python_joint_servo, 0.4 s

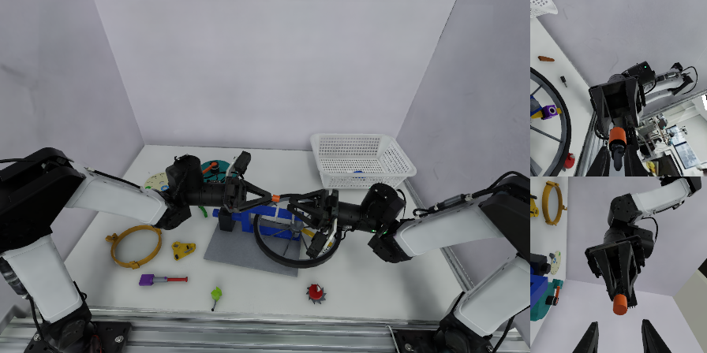R joints 41 91 29 69 -40 -101, 226 -60 229, 15 98 8, -27 -4 96, 36. L joints -42 99 46 54 49 -60, 241 7 236, -3 -100 0, -50 1 87, 9. Camera -174 11 666, 75 0 -66, 2 -100 2
right.servo_j([0.713, 1.596, 0.499, 1.206, -0.700, -1.768])
right.gripper.move(0.036)
left.servo_j([-0.742, 1.731, 0.810, 0.934, 0.858, -1.055])
left.gripper.move(0.009)

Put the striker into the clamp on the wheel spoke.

right.servo_j([0.737, 1.639, 0.549, 1.204, -0.667, -1.778])
right.gripper.move(0.037)
left.gripper.move(0.000)
